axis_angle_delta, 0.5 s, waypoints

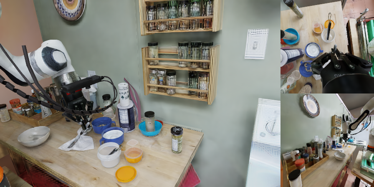R 348 -39 154, -2 -33 -94, -99 14 -2, 11. Camera -81 -607 528, 77 53 -35, 54 -84 -7

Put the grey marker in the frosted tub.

position: 0.1 -3.6 0.6; rotation: -0.28 0.41 0.87 3.3; gripper: 0.0
